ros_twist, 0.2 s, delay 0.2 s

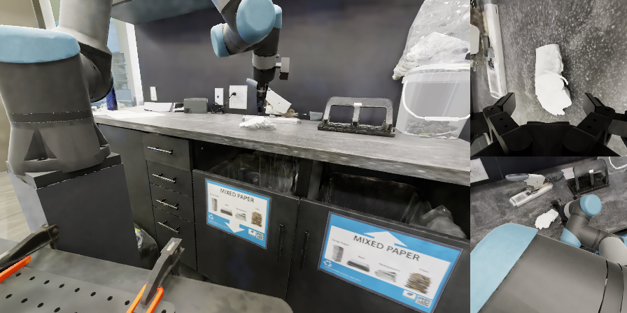R 564 -184 110, 53 22 -82, -79 -24 -57, 85. Camera -152 -470 150, 83 46 -32, 49 -87 2

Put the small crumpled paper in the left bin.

twist: {linear: {x: 0.076, y: 0.030, z: -0.122}, angular: {x: 0.00, y: 0.00, z: 0.00}}
gripper: {position: 0.085}
